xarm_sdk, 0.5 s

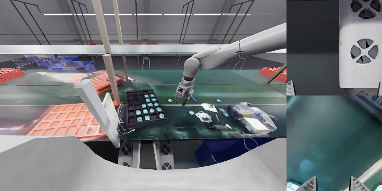R 239 -272 104, 11 -11 -99, 71 71 0, 46. L -176 288 -242, 37 0 -93, 0 -100 0, 118. Base. Camera -229 24 564, 78 0 -63, 0 -100 0
right.set_servo_cartesian([239.5, -271.9, 103.8, -180.0, 8.7, 135.1])
right.set_gripper_position(327)
left.set_servo_cartesian([-176.1, 288.2, -241.8, -179.9, -21.6, -0.1])
left.set_gripper_position(839)
base.move(0.0, 0.0, 0.0)

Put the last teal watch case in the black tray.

right.set_servo_cartesian([229.2, -336.3, 89.7, -179.8, 8.4, 122.6])
right.set_gripper_position(339)
left.set_servo_cartesian([-176.2, 288.1, -241.8, -180.0, -21.5, -0.1])
base.move(-0.1, -0.1, 0.0)
